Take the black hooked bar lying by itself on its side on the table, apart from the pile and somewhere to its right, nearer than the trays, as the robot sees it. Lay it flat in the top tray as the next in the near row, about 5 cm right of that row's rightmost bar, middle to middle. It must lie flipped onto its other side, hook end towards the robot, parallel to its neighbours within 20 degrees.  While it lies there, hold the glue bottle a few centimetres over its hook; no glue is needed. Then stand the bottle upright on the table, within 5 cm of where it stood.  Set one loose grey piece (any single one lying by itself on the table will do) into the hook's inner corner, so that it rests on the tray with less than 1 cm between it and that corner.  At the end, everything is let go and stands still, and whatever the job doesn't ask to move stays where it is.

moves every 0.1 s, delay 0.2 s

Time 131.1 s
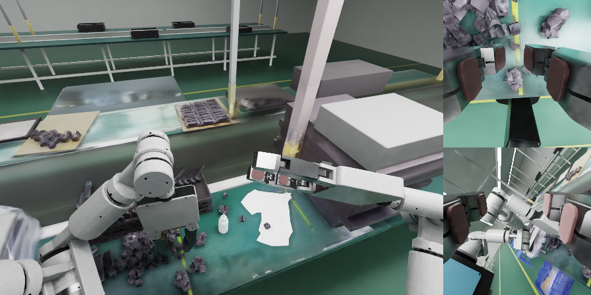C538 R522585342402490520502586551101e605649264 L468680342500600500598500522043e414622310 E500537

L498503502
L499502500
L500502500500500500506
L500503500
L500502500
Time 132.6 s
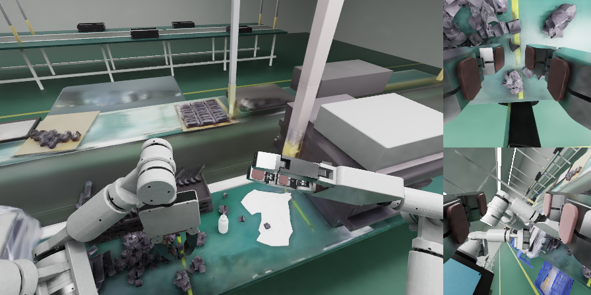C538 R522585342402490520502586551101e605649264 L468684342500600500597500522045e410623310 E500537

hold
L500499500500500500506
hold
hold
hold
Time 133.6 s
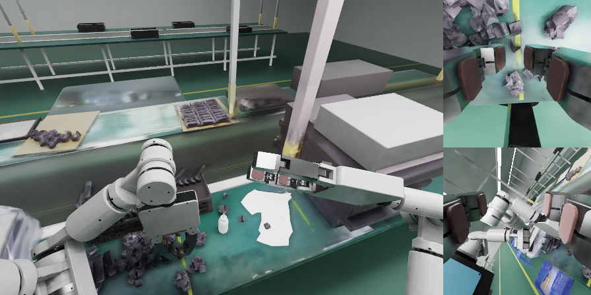C538 R522585342402490520502586551101e605649264 L467685342500600500597500523043e410623311 E500537

hold
hold
L500500500500500500506
hold
hold
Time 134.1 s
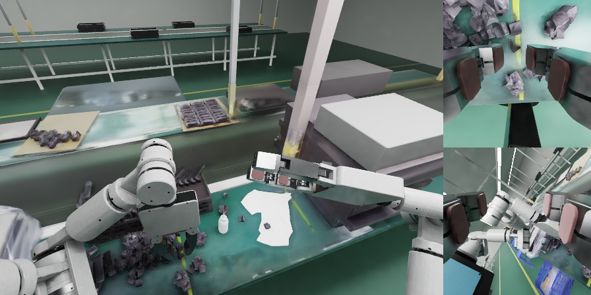C538 R522585342402490520502586551101e605649264 L467685342500600500597500523045e410623311 E500537

L500500500500500500507
hold
hold
hold
L500499500500500500505
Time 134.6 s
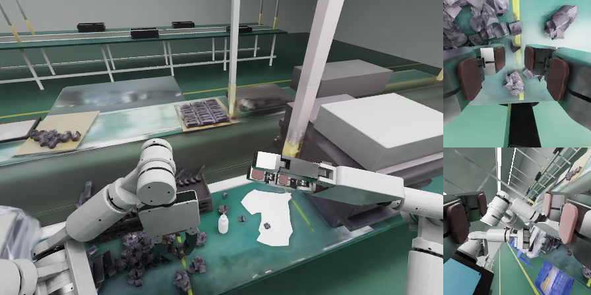C538 R522585342402490520502586551101e605649264 L467685342500600500597500523041e410623311 E500537

hold
hold
L500500500500500500507
hold
hold
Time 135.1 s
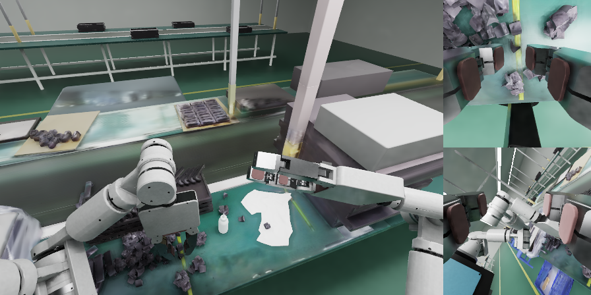C538 R522585342402490520502586551101e605649264 L467685342500600500597500523046e410623311 E500537

hold
L500500500500500500505
hold
hold
L500499500500500500505
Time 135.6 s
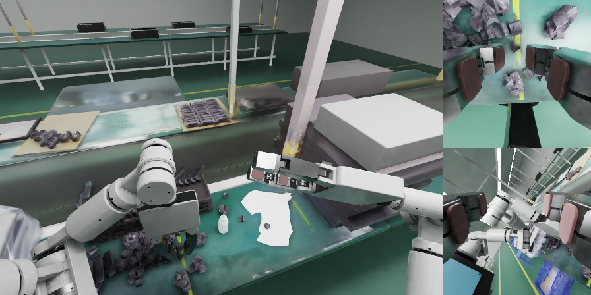C538 R522585342402490520502586551101e605649264 L467685342500600500597500523042e410623311 E500537

hold
hold
hold
L500500500500500500507
hold
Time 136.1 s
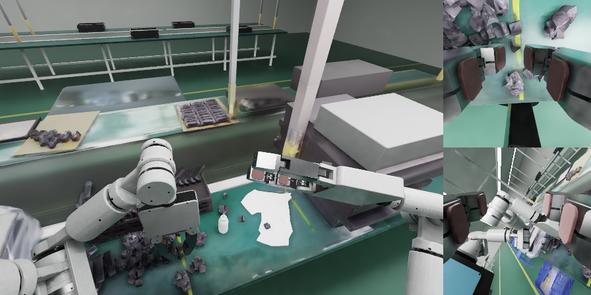C538 R522585342402490520502586551101e605649264 L467685342500600500597500523043e410623311 E500537

hold
hold
L500500500500500499506
hold
hold
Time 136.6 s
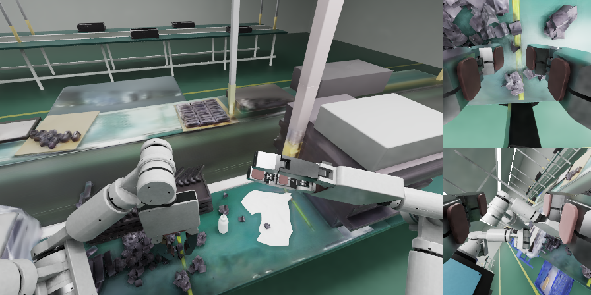C538 R522585342402490520502586551101e605649264 L467685342500600500597500523046e410623311 E500537

hold
hold
hold
hold
L500499500500500500506
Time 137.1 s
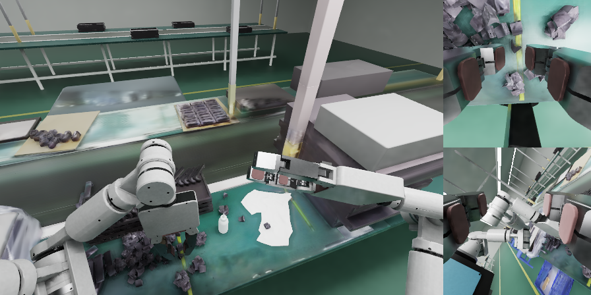C538 R522585342402490520502586551101e605649264 L467685342500600500597500523041e409623310 E500537

hold
hold
hold
L500500500500500500505
hold
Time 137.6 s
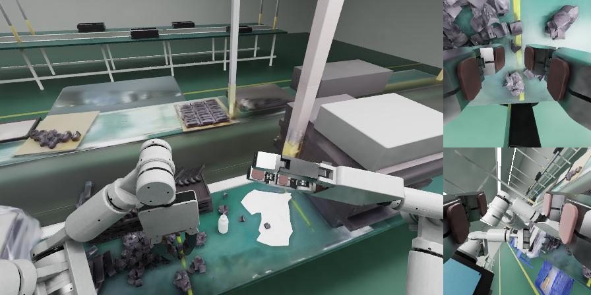C538 R522585342402490520502586551101e605649264 L467685342500600500597500523044e409623310 E500537

hold
L500500500500500500507
hold
hold
hold
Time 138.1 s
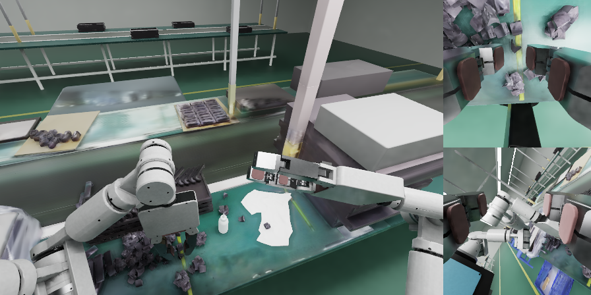C538 R522585342402490520502586551101e605649264 L467685342500600500597500523044e409623310 E500537

L500499500500500500505
hold
hold
L500500500500500500506
L500506500
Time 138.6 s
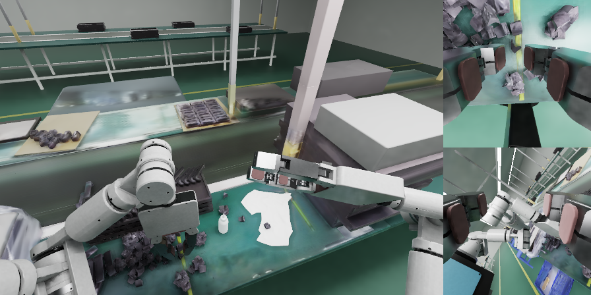C538 R522585342402490520502586551101e605649264 L467685342500600500597500523043e409623310 E500537

L500511500
L499511500
L499512500500500500506
L499514500
L499512499
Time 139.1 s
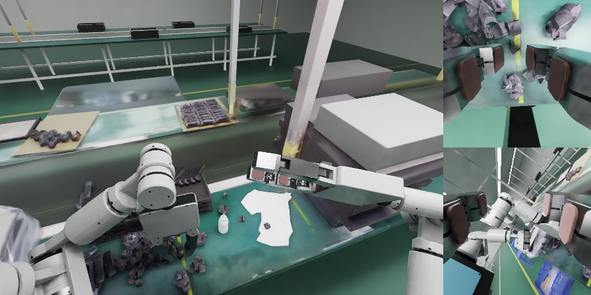C538 R522585342402490520502586551101e605649264 L468688342501600500597499523045e408624309 E500537

L499508499
L500506500499501500505
L500506500e505505494
L499506500e505507493
L501503498500499500485
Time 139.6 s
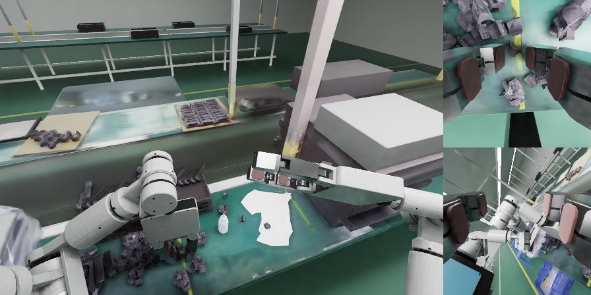C538 R522585342402490520502586551101e605649264 L467694343500600500598500522042e406626308 E500537

L500500499500500500481
hold
hold
hold
hold
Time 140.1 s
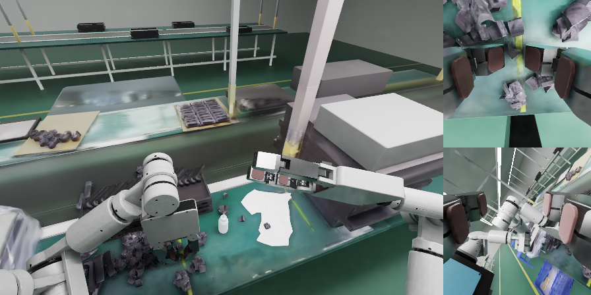C538 R522585342402490520502586551101e605649264 L467695343500600500598500522024e407628306 E500537

L500497500
L500494500e506500499
L500490500e507499500
L501486500
L501485501
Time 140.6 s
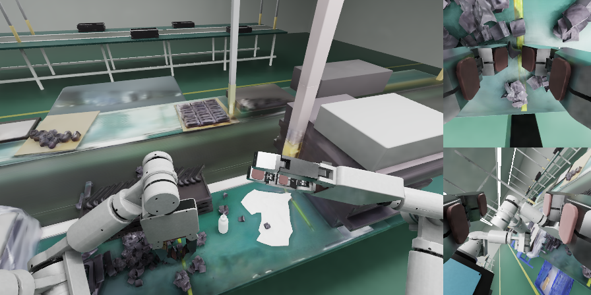C538 R522585342402490520502586551101e605649264 L466694342500600500598500522023e408628306 E500537

L501485501
L501485501
L500485500
L500485500
L501485501
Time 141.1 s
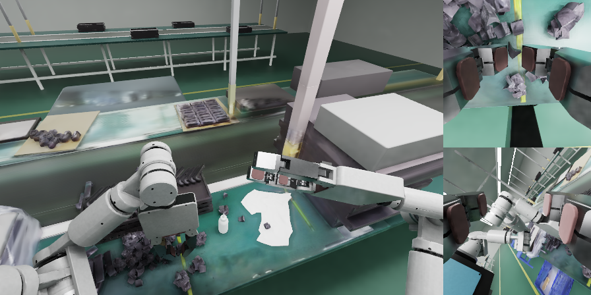C538 R522585342402490520502586551101e605649264 L466687342500600499598500522023e411625308 E500537

L501485501e499489509
L501491500e497492507
L499497502
hold
hold
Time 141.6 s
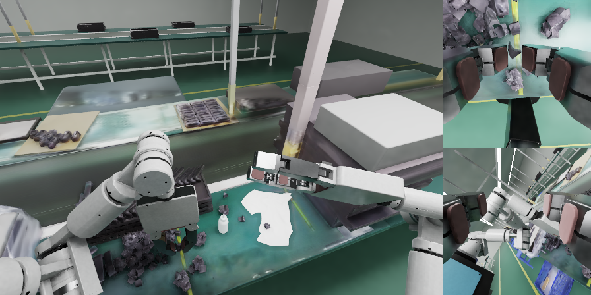C538 R522585342402490520502586551101e605649264 L467680342501600499598500522023e412622311 E500537

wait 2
L500494502500496500500
L499488504500493500500
L499486505500493500500
L499486506500492500500
L499491504500495500500e494490508
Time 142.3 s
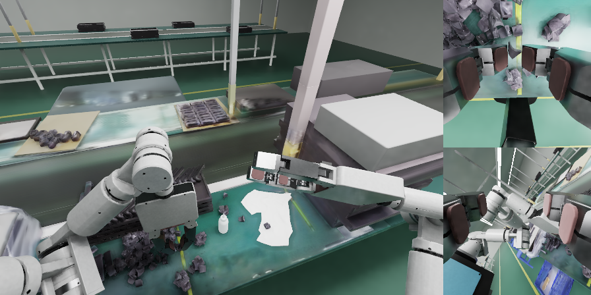C538 R522585342402490520502586551101e605649264 L466677343500600499596500528023e413621312 E500537

L499492504500495500500e491489510
L495489508501493500500
L497487508500493500500
L498488507500493500500
L499492505500495500500e494489508
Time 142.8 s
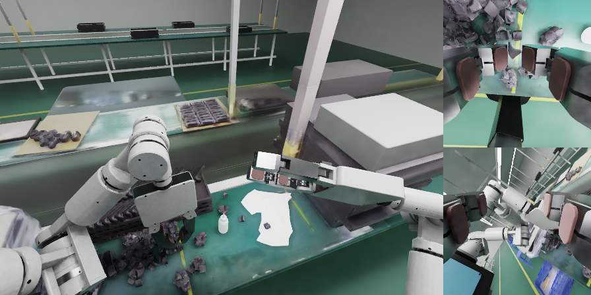C538 R522585342402490520502586551101e605649264 L466672346500600500592500540023e413616315 E500537

L499493506500495500500e490487510
L495490510501493501500
L496489510500492500500
L497489509500492500500
L498493506500495500500e492488508
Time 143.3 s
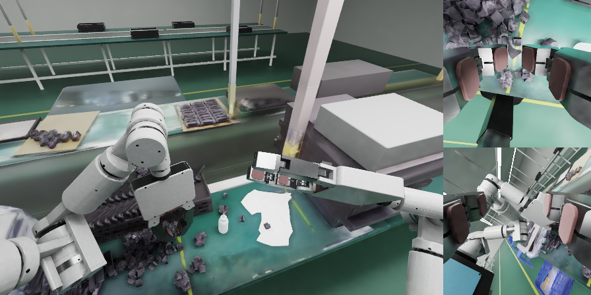C538 R522585342402490520502586551101e605649264 L465667350500600500586500550023e411611319 E500537

L498494507500496500500e488487509
L494493511500494501500
L495492512500492500500
L496491512500492500500
L497494507500495500500e492489506
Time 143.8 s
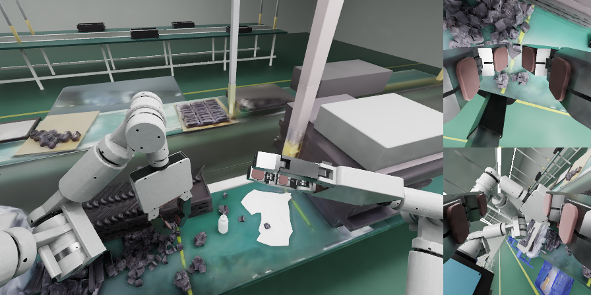C538 R522585342402490520502586551101e605649264 L463663354500600499580501560023e410606322 E500537

L498496508500495500500e489488507
L494495512501493500500
L494495514501492500500
L495495513500493500500
L497496508500495500500
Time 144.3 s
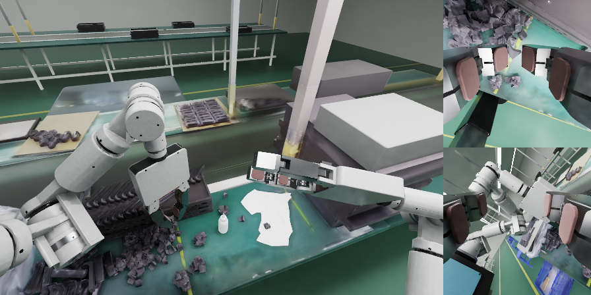C538 R522585342402490520502586551101e605649264 L461660359500600500572500569023e407601325 E500537

L497497508500495500500e493489505
L496498511500493500500e491487506
L493497514500492501500
L494498513500492500500
L497498509500495500500
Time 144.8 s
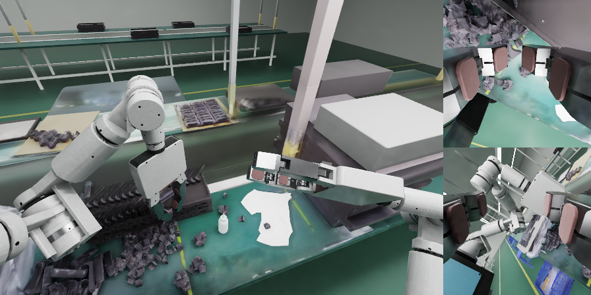C538 R522585342402490520502586551101e605649264 L460659365500600500563500578023e405597327 E500537

L498499508500496500500
L497499509500495500500
L496500509500494500500
L496500509500495500500
L497499508500496500500e496492503
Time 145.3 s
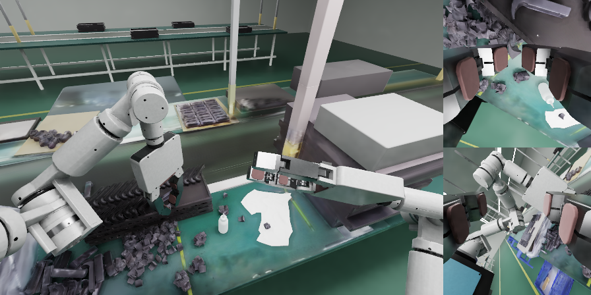C538 R522585342402490520502586551101e605649264 L457658370500600500555500584023e405594328 E500537

L497499507500496500500e496492503
L497499506500496500500
L498500505500497500500
L498500505500497500500
L498500505
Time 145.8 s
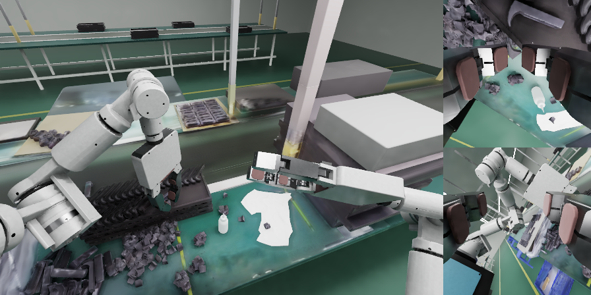C538 R522585342402490520502586551101e605649264 L456658374500600500548500588023e404592328 E500537

L499500505500498500500
L499500504500497500500
L498500503
L498500503500498500500
L499500503
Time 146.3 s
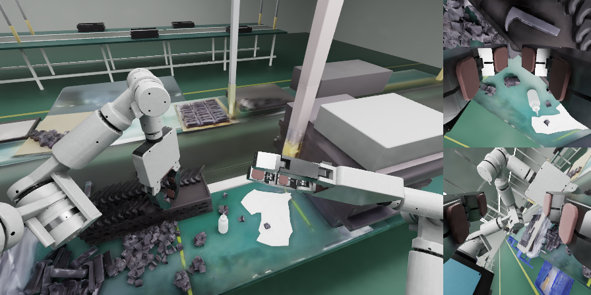C538 R522585342402490520502586551101e605649264 L455659376500600500544500590023e404591329 E500537

L499500503500498500500
L499500503
L500500502
L500500502500499500500
L499500502500498500500
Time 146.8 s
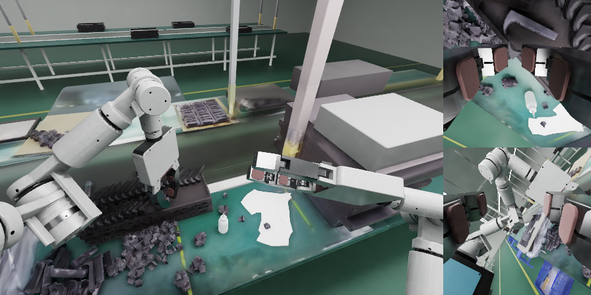C538 R522585342402490520502586551101e605649264 L455659377500600500541500591023e404590329 E500537

L499500502
L499500502500499500500
L499500502500498500500
L499500503
L499500503
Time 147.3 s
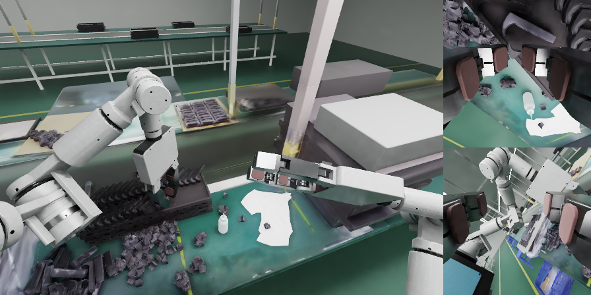C538 R522585342402490520502586551101e605649264 L454659379500600500539500592023e404590329 E500537

L499500502500499500500
hold
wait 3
L500505500
L499511501
L498513501499499501500
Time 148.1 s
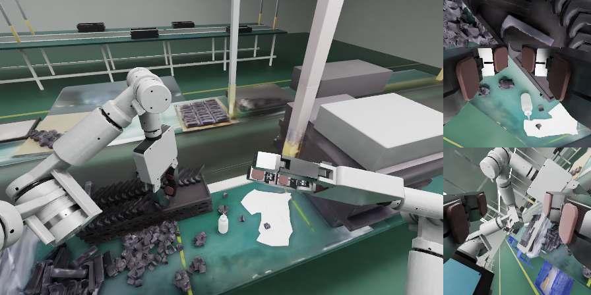C538 R522585342402490520502586551101e605649264 L454659380500600500538500593023e404590329 E500537

L499511500
L500508500
L500507499
L500507499
L500507500
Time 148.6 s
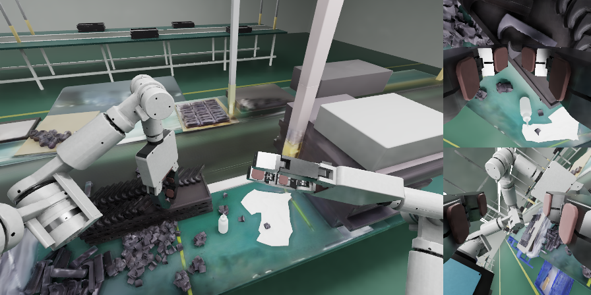C538 R522585342402490520502586551101e605649264 L454664380499600499536501593023e404592328 E500537

L500507500
L500504500
hold
L500499500500500500519
L500499500500500500519
